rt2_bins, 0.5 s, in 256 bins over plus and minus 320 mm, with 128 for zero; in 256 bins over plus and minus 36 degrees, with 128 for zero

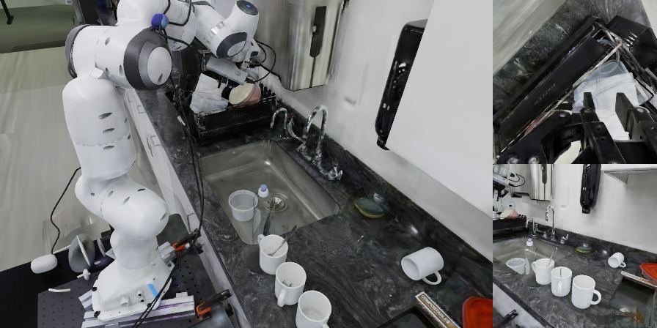R 453 439 455, -5 47 -88, -72 60 36, 24. Camera 17 -608 949, 36 71 -61, 89 -45 1

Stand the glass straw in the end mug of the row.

0 104 169 118 131 136 132 183
